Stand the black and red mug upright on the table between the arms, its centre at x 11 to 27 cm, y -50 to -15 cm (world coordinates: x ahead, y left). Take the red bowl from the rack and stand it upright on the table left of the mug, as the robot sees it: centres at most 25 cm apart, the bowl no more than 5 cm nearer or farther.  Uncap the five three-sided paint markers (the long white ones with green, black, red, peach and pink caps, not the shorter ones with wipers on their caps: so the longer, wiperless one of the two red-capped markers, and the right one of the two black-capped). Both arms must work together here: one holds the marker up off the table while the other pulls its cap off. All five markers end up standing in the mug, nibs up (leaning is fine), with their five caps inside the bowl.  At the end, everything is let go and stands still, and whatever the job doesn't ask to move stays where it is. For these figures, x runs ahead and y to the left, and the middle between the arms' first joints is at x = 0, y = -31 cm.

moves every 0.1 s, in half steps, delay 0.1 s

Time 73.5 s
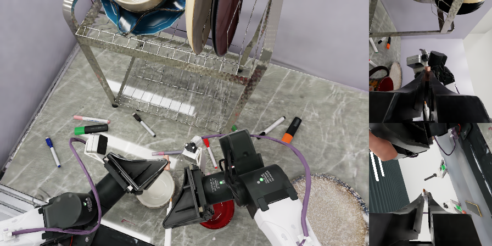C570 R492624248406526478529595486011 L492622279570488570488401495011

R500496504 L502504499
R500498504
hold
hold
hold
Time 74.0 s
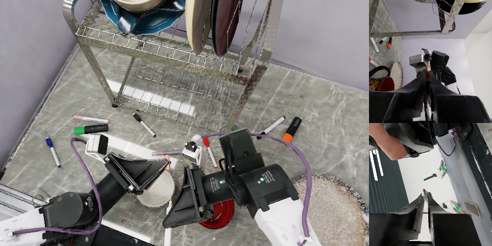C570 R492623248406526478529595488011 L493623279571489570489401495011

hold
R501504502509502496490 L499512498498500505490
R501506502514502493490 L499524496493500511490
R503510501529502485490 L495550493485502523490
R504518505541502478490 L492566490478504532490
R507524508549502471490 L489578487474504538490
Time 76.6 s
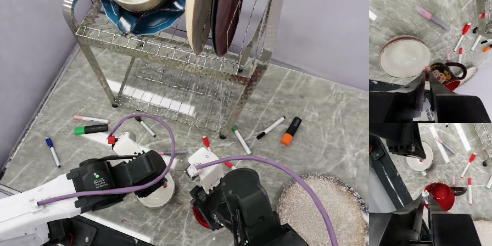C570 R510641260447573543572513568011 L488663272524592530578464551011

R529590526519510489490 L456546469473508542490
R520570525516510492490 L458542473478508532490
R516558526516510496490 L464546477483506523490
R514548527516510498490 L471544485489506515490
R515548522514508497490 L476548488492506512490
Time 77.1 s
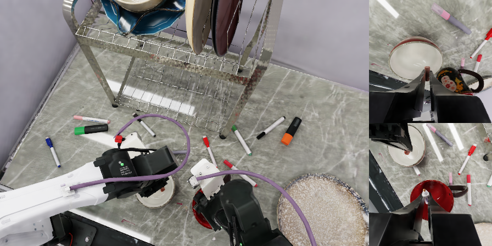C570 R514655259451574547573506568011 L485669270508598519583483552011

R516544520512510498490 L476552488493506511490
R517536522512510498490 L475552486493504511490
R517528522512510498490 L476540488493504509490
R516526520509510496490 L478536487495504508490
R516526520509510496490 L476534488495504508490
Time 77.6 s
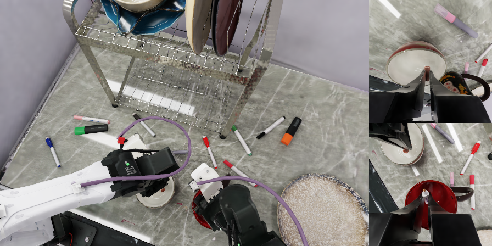C570 R514661259450573548573505569011 L485674271507598518584484552011

R517530517507510497490 L474538486493504509490
R520534514507510495490 L474542486493504511490
R519536512505510496490 L474542486493504509490
R516530513505510496490 L474536486493504509490
R516524515505510496490 L473528485493506509490
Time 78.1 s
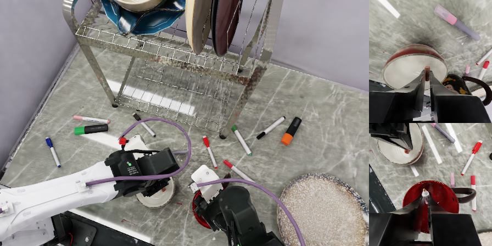C570 R514663259450572549572504569011 L485677271508598518584484552011

R515520516505510496490 L475522484495506508490
R516520515505510496490 L475522484493506511490
R516522513505510496490 L472522483493504511490
R518522513504510494490 L472522483493504511490
R515520511502508495490 L473520485493504511490
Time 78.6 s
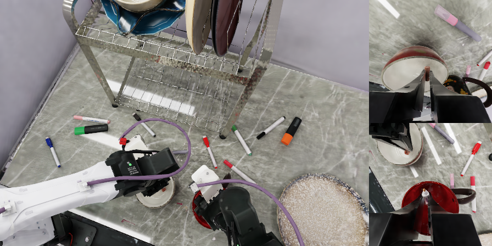C570 R514664259450571550573503568011 L485678271508598518584484552011

R511512511503508497490 L481514488496504508490
R508506510 L491506493
R506504504 L494502496
L497500497
hold
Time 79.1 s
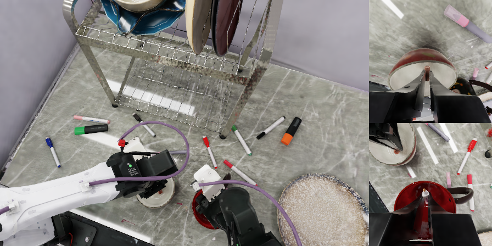C570 R516666261454571553575500566011 L483680269505599516585488551011

hold
hold
hold
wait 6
R499500498498498501518 L501498502499498498517
R499500498498498501518 L501498502499498498517
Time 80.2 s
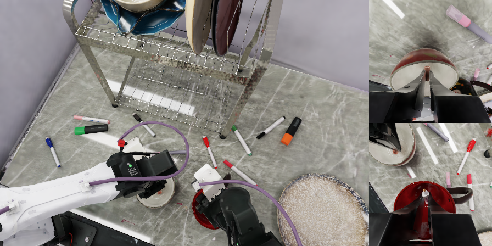C570 R516666261454571553575500566011 L482681269504599515585489551011

R499500498498498501516 L501498502499498498515
L502500499
R497500497
hold
hold
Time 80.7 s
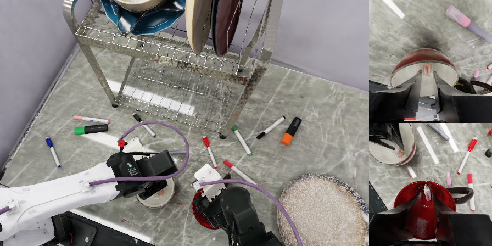C570 R516666261453571552575501566028 L482681269504599515585489551027

R499490498 L502484499
R501482497 L499470498
R502462495 L499440498
R505440496 L502412499
R504422499505500502500 L498392501504508494500
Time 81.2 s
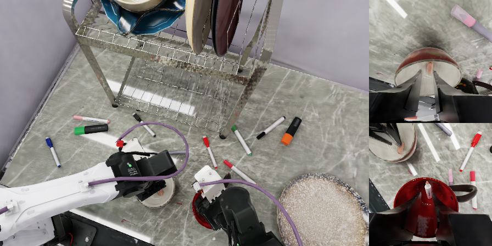C570 R517667259454574550575502566028 L481679268502599514586491551027

R506418498508500504500 L483392500506516493500
R507438495 L454410498507530497500
R507458491 L435424499510544498500
R504474494 L428432508513552500500
R502478499 L427438510515558499500
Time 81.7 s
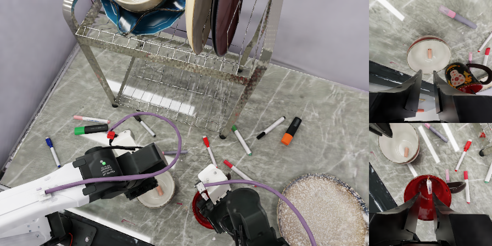C570 R517657258454572551575502566028 L477662269509598518590484540027

R500476504 L424452509513562501500
R498474507507498502500 L424462509511564502500
R497472510507498502500 L425470511511566502500
R497472510507498502500 L428472514513568501500
R499476509507500502500 L430476518515570501500
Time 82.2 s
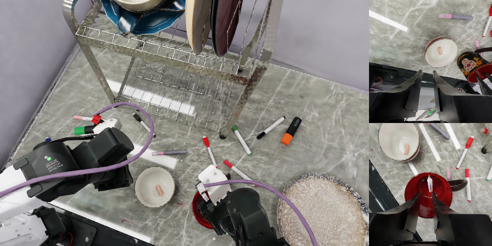C570 R518657257454573550575503566028 L464653272517596521598480510027

R500486504 L433478521515570499500
R502496499 L434482525515570499500
L440486527515572499500
L442490528514574497500
L445492531516574496500
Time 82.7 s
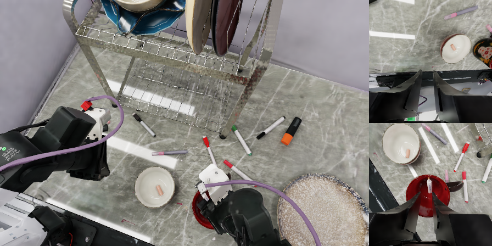C570 R517654258453572552575502566028 L451649278525595521595480477027

L448494537517574494500
L449494541519576493500
L454498547518576491500
L456502553518576491500
L459502560520576490500
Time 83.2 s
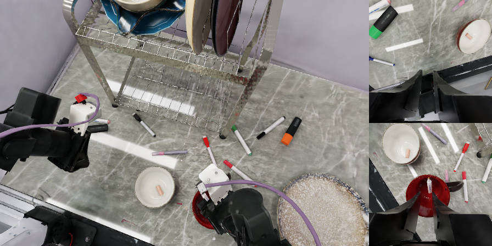C570 R517654258453572552575502566028 L438651285532593516582481446027

L461500568523576487500
L461504572525576486500
L462508574525574486500
L461514579525574486500
L464516580525572486500
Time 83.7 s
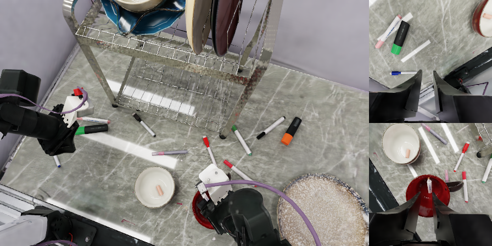C570 R517654258453572552575502566028 L427655296540591508557482419027

L478508562521556488500
L478510562521552488500
L477512564521552488500
L479508559517544487500
L477518564517544487500
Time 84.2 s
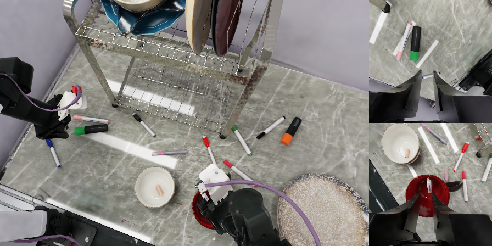C570 R518654258453572552575502566028 L419661307544590502529487405027

L478520562517546487500
L480516561515542488500
L481518556513540489500
L486516548513536489500
L488512543511532489500
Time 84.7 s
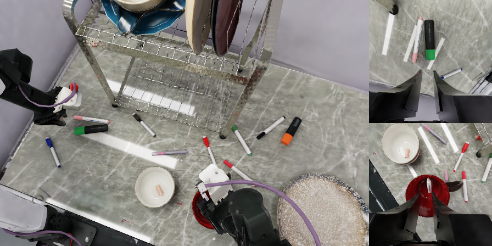C570 R518654258453572552575501566028 L414667318546589496507492401027

L490508536509526490500
L492506529507522491500
L495500521505516492500
L496498518505514492500
L497498516504512492500
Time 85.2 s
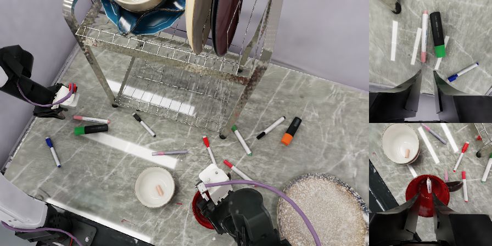C570 R518654258453572552575501566028 L411671324547588493493496400027

L496500517504512492500
L496502517502510493500
L495502515502510493500
L497498510502506493500
L500494504500504494500
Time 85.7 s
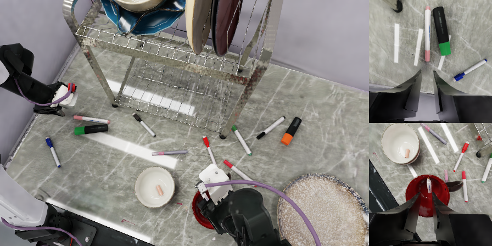C570 R518654258453572552575501566028 L410673327548588492487498401027

L501490502500502494500
L503490501500502494500
L503492501500502494500
L503492501
L503492501
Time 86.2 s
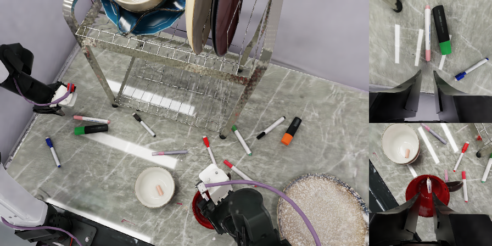C570 R518654258453572552575501566028 L410673327548587492486498401027

L504494500
L506496498
L504498500
hold
hold
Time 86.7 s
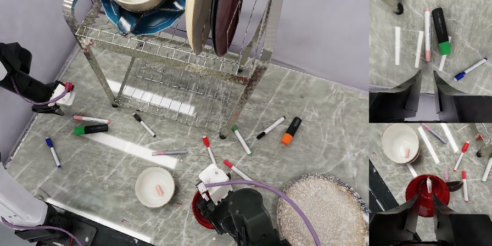C570 R518654258453572552575502566028 L410672327550586491485498401027

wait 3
L504510500
L508518499
L516534498
L524548495
L524548495
L523544500
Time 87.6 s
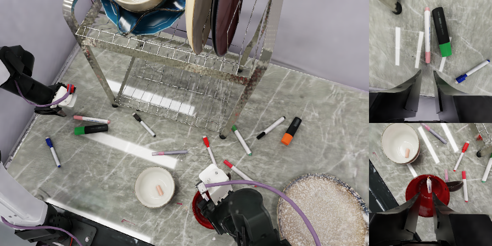C570 R518654258453572552575502566028 L411675327550586491485498401027

L520540503
L519540499501498502500
L518538497
L516534498
L514526497
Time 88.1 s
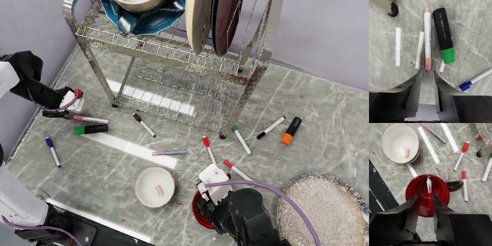C570 R518654258453572552575502566028 L413680327550586492484499401027

L511526496
L513528495
L512530493
L512526493
L512520493
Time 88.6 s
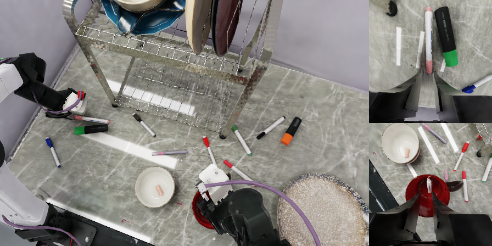C570 R518654258453572552575502566028 L414683327550586492485500401027

L511516494
L511514494
L510514492
L509514490
L510512492
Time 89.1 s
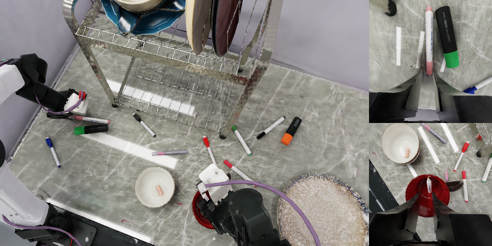C570 R518654258453572552575502566028 L414684327550587492485500401027

L505506496
hold
hold
R500500500500498500511 L501502502500502500473
R500500500500500500511 L501502502500502500473
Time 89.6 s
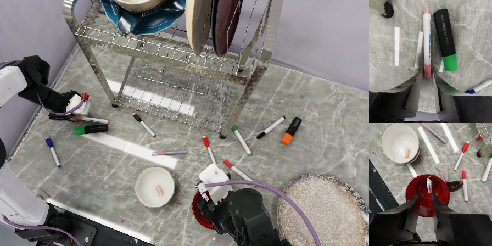C570 R518654258453572552575502566029 L415685326550586492485499401022

R498500501500498500508 L500502500500502500483
L499502498500502500490
L500502500500502500490
L500502500500502500490
R500498500505500496500 L500486500
R499494498509500495500 L499472498
R501490497517502487500 L504442494498500501490
R503482497523502483500 L508414488497498499490
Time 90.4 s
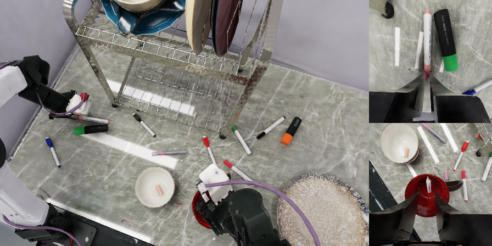C570 R518655258455572552576500565038 L415685326550586491485498401011

R501476497528502479500 L526404473495492498490
R505474502530504478500 L541402455492486495490
R508478505528506479500 L550408441488482492490
R511480507526508479500 L559422429483480489490
R511478507527508481500 L560436420478478487490
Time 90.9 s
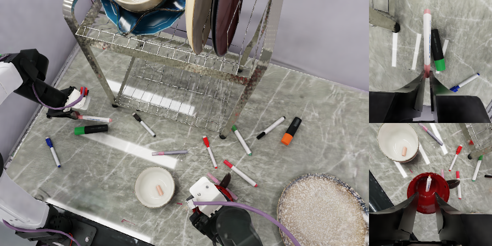C570 R517653256461570560574485566038 L421673322552585490490494401011

R511476507527508481500 L563442419476476488490
R511478507524508485500 L549448437481480490490
R509478507524508485500 L550446441479480491490
R509478507524508485500 L554446439479480491490
R508478504526506484500 L562446427474478488490
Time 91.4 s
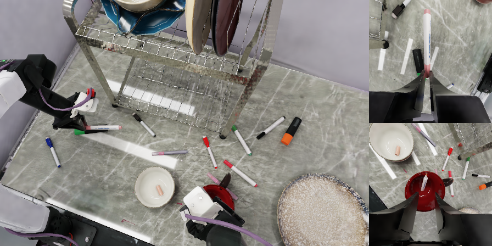C570 R518651255469566568573470562038 L431666310557581485499482402011

R508478505523506487500 L553452437479482491490
R511476507525508486500 L554448439478482491490
R509474507525508486500 L557450440473480491490
R508474504526508484500 L565448433469480490490
R508476505523506487500 L554454444476484492490
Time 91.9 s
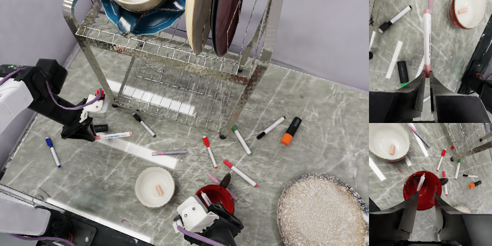C570 R518649254474562575570458558038 L441661300561576479507468405011

R510474505525508486500 L554452444474482493490
R511474507527508486500 L557452442472480493490
R508472504528508483500 L565448435467480493490
R508474505524508489500 L551456449474484493490
R510472505526510488500 L555454452472484493490
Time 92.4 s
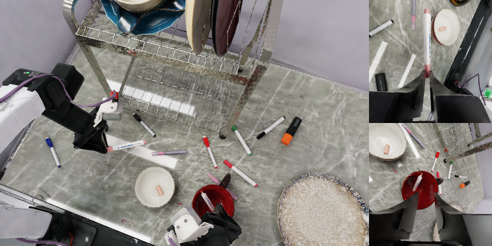C570 R518648254479556581565446554038 L453655291565571471513453413011

R512470504527510486500 L556456451468484495490
R511470500528508483500 L565454446466484496490
R511468500530510482500 L575450444464486496490
R513468501530510482500 L577448448463484497490
R513466501530510484500 L572450458467484497490
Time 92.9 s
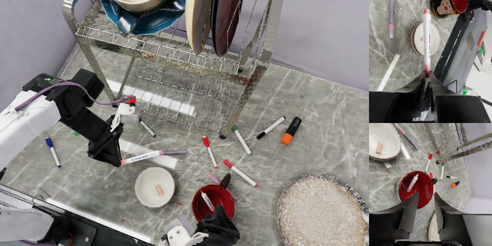C570 R518646253485548587560435547038 L464651281566564460518435426011

R513466501530512484500 L578448464467484497490
R513464500532512484500 L582448469465484498490
R511464500530512484500 L579450477469486497490
R512466498530512482500 L582452480466488500490
R514466497532512482500 L586456478462488501490
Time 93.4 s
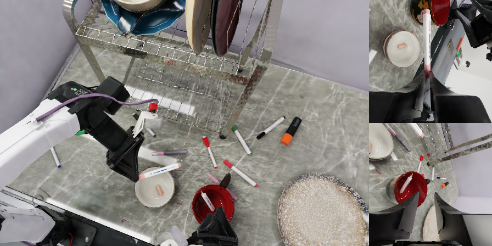C570 R518643252490536593553423536038 L477646271565557450525421444011

R512470498528510483500 L577458484468490501490
R514472497529512481500 L582456480467492502490
R512468498530512482500 L585454483465492503490
R509470496527510486500 L577456488470492500490
R509472496523510487500 L582458484465494504490
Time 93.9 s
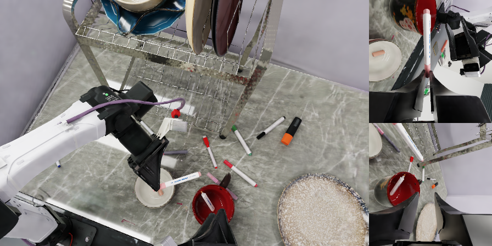C570 R519640252494524597544414524038 L490642265563549440533413464011

R509472496520510490500 L578458486466496506490
R507478495517510494500 L575458489470496505490
R507484495511508496500 L567462490474498504490
R507488497507508497500 L555462492475498503490
R507490497506506498500 L550462496481498501490
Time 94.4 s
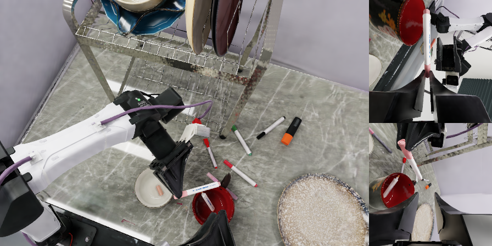C570 R519637252496516599540410516038 L502640261559542431542411482011

R507494497504506499500 L544466496483498500490
R507494497504506500500 L535468496485500499490
R505496496503506501500 L532470499488500496490
R503498497 L530470501490500495490
L525472499490500495490
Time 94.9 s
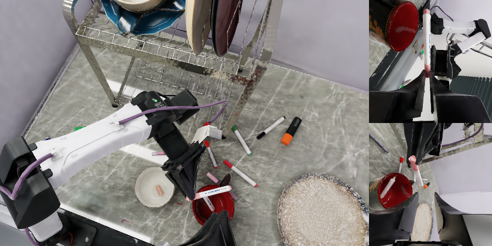C570 R520636252499514599540409513038 L509638260557537427547412492011

L525470499492500495490
L523470500492500495490
L518472502495500493490
L512474504497500493490
L508476504499500492490
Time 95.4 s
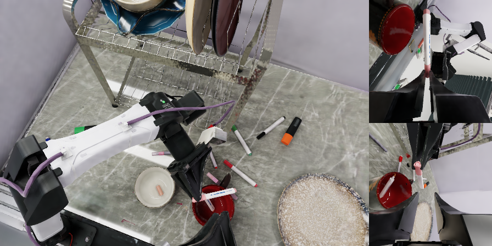C570 R520636251500513599540409512038 L512637259556535425549413496011

L508476504501500491490
L508476504501500491490
L506480504501500491490
L503486501
L500494500
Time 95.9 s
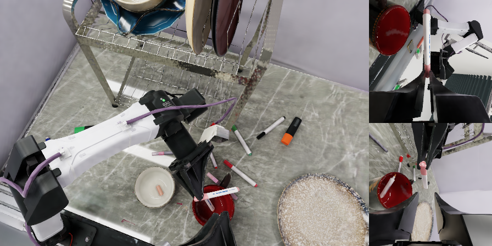C570 R520636251500513599540409512038 L513635259557533425547412497011

hold
hold
hold
R497500514
R496502529
R497504542
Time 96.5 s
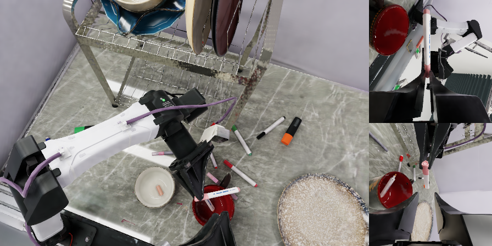C570 R520637252500514599539409513038 L513635259558532425546411497011

R496500546
R495494543503496503500
R492490535506494504500
R492488531506496504500
R493488526506496504500
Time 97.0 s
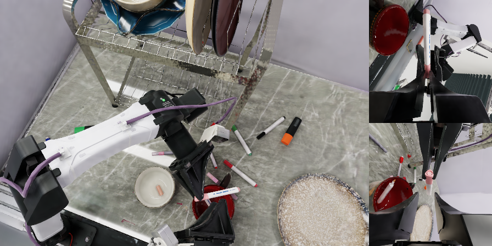C570 R520639258500516599539409514038 L513635259558532425546411497011

R494490524505496502500
R497490525505498502500
R497488525506498504500
R498490524
R498486518504498505500
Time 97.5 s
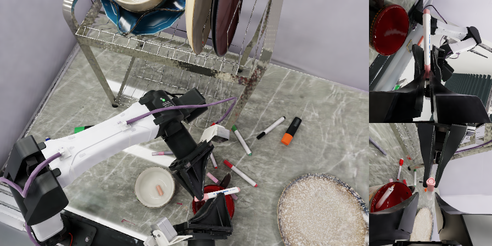C570 R519640261500516599538409515038 L513635259558532425546411497011

R499484513506498504500
R497484510506498504500
R499482509506500504500
R501484508
R501484508
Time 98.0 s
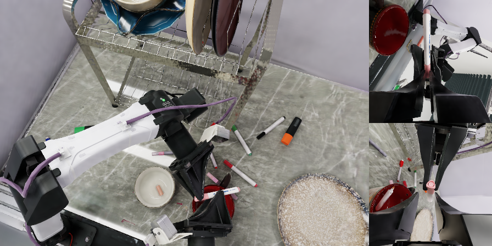C570 R519640262499515599539409515038 L513635259558532425546411497011

R500486506
R498488505
R497492503
R499494503
hold
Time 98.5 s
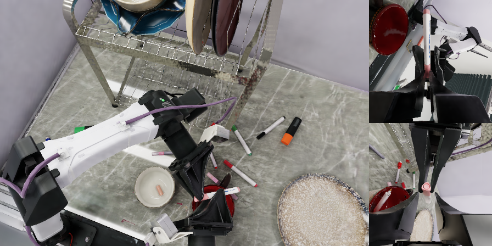C570 R519638263499513599540409513038 L513634259558532425546411497011

hold
hold
hold
R500500500499500498462
R500502500499500498462
R500502500499500498476
